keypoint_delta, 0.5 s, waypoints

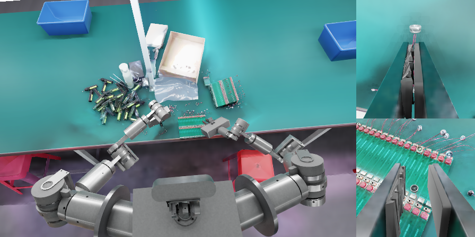R 156 1306 651, -42 64 65, 86 3 52, 17. L -148 1340 646, 6 100 5, 88 -8 48, 1. Camera 1381, -2 89 46, 100 2 0

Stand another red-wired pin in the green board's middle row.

R500500500496500498504500502 L520503477533489520537492541
